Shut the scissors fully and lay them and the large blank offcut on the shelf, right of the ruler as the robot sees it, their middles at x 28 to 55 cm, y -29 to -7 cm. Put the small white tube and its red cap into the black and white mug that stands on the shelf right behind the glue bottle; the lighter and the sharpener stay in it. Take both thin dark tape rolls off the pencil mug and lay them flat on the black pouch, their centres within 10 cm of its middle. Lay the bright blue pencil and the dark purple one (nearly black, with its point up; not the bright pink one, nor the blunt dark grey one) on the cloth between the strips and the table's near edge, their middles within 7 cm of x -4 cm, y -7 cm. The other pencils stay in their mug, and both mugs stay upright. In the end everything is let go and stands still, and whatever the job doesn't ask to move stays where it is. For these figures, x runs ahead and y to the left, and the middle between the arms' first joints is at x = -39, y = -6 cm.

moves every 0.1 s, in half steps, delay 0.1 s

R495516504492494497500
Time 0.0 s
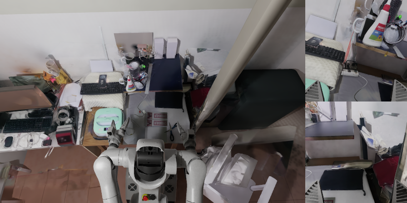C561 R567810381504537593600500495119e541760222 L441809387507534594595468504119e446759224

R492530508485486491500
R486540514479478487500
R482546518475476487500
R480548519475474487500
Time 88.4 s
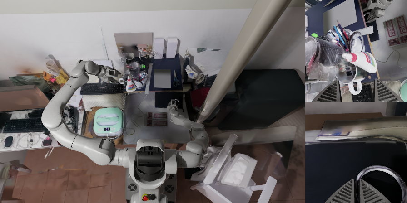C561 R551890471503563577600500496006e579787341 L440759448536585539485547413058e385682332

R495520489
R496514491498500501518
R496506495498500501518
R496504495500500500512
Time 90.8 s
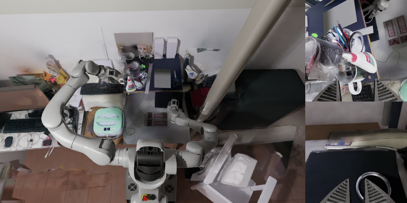C561 R549874460502563577600499498022e597779335 L440759448536585539485547413058e385682332

R467474468517478489500
R462470461520474485500
R458474457520472485500
R459472458520470485500
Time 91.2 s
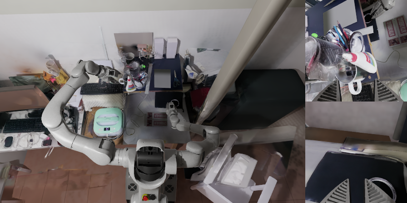C561 R542868454493553585598487516022e602778331 L440759448536585539485547413058e385682332

R461472458519470483500
R461472458519472483500e520500466
R461468462521472483500e517502467
R460476456518472482500
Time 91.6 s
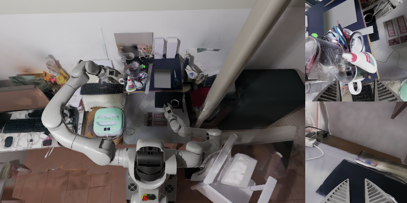C561 R533860447481541589590472532022e606777326 L440759448536585539485547413058e385682332

R459472458518472480500
R458464466518474480500
R456454477519476477500
R454450482520476475500
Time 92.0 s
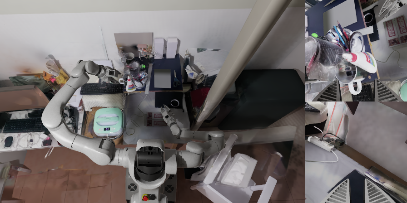C561 R524854439469534589577454544022e608775324 L440759448536585539485547413058e385682332

R454444489519476473500e511488495
R455442490518478471500e509490496
R454448489516480470500
R451448492516480470500
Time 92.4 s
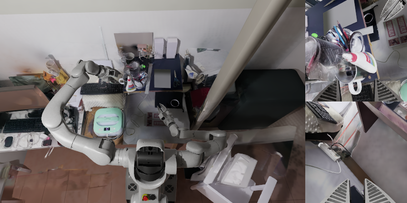C561 R515844436462530588559434548022e610772325 L440759448536585539485547413058e385682332

R451438501517482469500
R452436505517484467500
R449432508516484465500
R448430511516486465500e485492537
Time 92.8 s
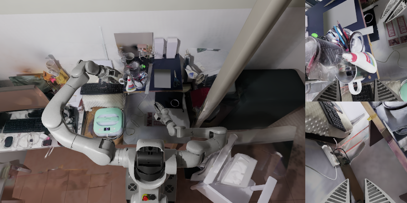C561 R507832436459530586536418545022e610769330 L440759448536585539485547413058e385682332

R449430512519486466500e479496539
R448434511517486467500
R448434511516486465500
R447426513519488466500
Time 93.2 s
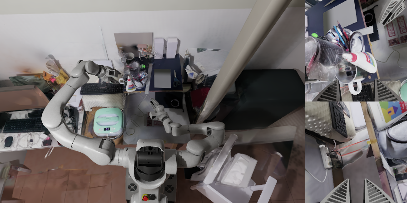C561 R498821438458530586510408538022e605765340 L440759448536585539485547413058e385682332

R445424514519488466500
R444426512518486465500
R443420513519486466500
R443416515519486466500
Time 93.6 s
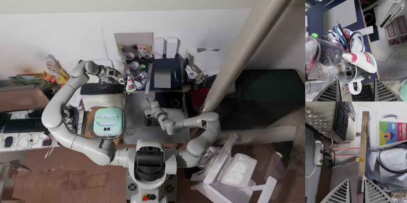C561 R489808440459531586484405527022e597757353 L440759448536585539485547413058e385682332

R451430512515488474500
R459442510514490481500
R476470505507494491500
R488484503
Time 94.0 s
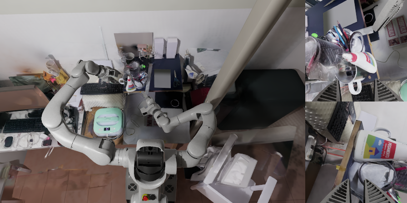C561 R482798442458530586469407518022e591747363 L440759448536585539485547413058e385682332

R498496501
hold
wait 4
R489508520
R479516539
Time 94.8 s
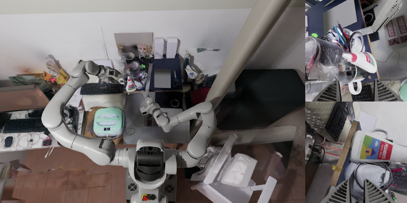C561 R481799443458531585469407518022e589746364 L440759448536585539485547413058e385682332

R475518549
R472520548
R479516537
R483512527
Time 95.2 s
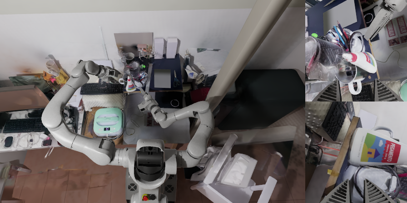C561 R477802453458530586469407517022e585747365 L440759448536585539485547413058e385682332

R487512521
R488512518
R489510515
R490508513
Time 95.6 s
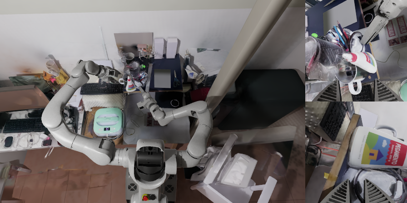C561 R475803457458530586469407517022e583748366 L440759448536585539485547413058e385682332

R494506507498500501477
R496504502498500501477
R498502501498500501493
R498502501498500501494
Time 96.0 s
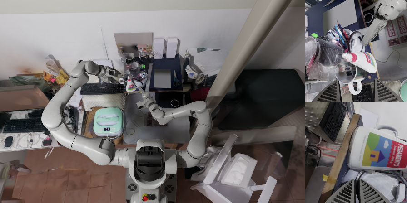C561 R474804457458531585469407518006e582748367 L440759448536585539485547413058e385682332

R501500502500500500494
R501498502500500500494
R502492499
R506484498
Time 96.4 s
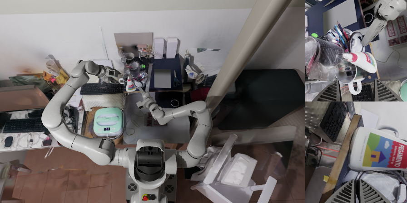C561 R474804457458531585469407518006e583748367 L440759448536585539485547413058e385682332

R507480491
R510480487
R511480478
R513480475
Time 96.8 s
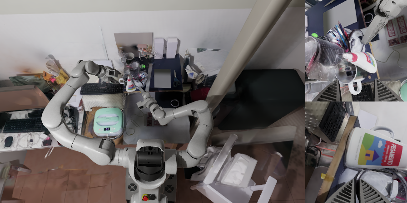C561 R475800454457531585469407518006e584746366 L440759448536585539485547413058e385682332

R511486465
R512494460
R510498461
R506504474
